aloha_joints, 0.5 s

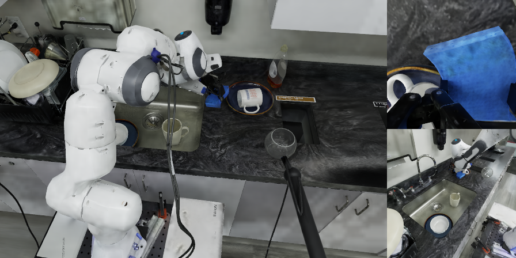R joints -9 24 -11 -109 -28 142 36, 619 -277 82, 7 -40 -91, 59 75 -29, 59. Camera -263 -297 944, 62 9 -78, 14 -99 0
[-0.163, 0.422, -0.189, -1.903, -0.489, 2.476, 0.628, 0.67]

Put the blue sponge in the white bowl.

[-0.159, 0.421, -0.191, -1.907, -0.492, 2.477, 0.632, 0.22]
